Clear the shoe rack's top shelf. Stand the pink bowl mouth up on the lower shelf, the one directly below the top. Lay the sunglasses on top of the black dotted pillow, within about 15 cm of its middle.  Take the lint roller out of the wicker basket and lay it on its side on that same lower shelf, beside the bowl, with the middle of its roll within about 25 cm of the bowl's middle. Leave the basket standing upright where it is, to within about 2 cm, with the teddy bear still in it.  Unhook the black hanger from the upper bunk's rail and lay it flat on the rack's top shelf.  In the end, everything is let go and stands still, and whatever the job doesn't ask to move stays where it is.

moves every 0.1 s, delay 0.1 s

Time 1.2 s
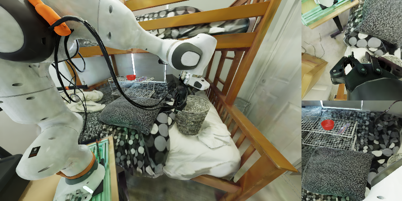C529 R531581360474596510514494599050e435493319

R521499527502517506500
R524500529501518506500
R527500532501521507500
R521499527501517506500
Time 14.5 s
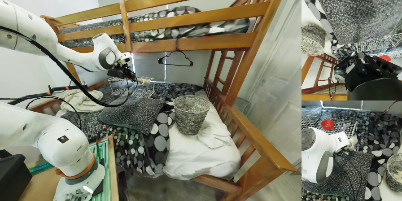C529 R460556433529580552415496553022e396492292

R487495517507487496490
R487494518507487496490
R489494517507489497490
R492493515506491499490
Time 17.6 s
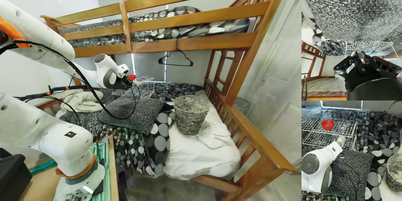C529 R449575443520571568404500529022e406489301

R497535515503499499490
R498538521503499499490
R498533517
R503529525502500500490
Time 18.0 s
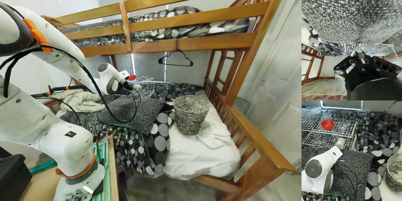C529 R448585447520570569404500527022e410489312

R509522534
R513518543503501499490
R511513537503500499490
R511513540503500499490
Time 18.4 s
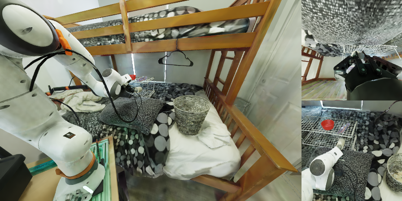C529 R451590456520568570404500527022e414490324

R512513542503500499490
R514513547503500499490
R511510540
R511511542
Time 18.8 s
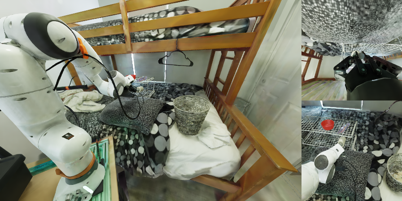C529 R454593467521567571404501527022e418493336

R511511544503500500490
R510512549504500500490
R508509540504500499490
R510511541503500499490
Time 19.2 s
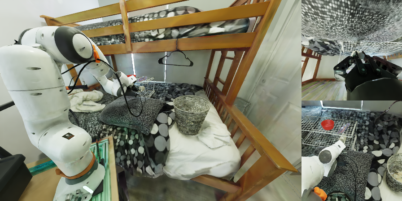C529 R457596478520566572404500527022e421498346

R511512543503501499490
R513512548503501499490
R510509539503500499490
R509514538502500500490
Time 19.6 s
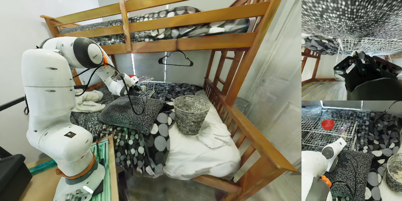C529 R460599488521565573404501527022e424503354

R510518537500500500490
R509523534498500501490
R508527532496500502490
R505520523497500501490
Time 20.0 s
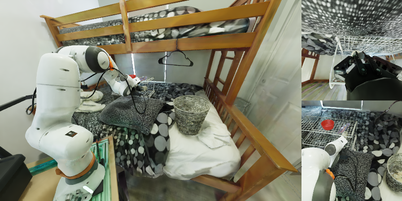C529 R463605496521566572404500527022e425509362

R504519519496500501490
R503518515496500502490
R502521512495500502490
R501519508496500502490
